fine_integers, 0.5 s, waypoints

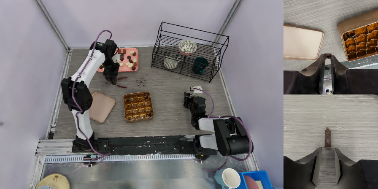R 303 -279 36, 91 3 -42, 3 -100 0, 25. L 345 179 157, 4 -13 -99, -14 -98 13, 11. Camera -133 0 939, 45 2 -89, 2 -100 -1
30335,-27910,3627,-26338,-402,-16875,2505,34534,17925,15737,30017,-2142,700,1149

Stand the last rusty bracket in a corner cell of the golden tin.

31102,-27671,4686,-25243,-445,-18221,2484,34610,15896,17038,29767,-565,591,0
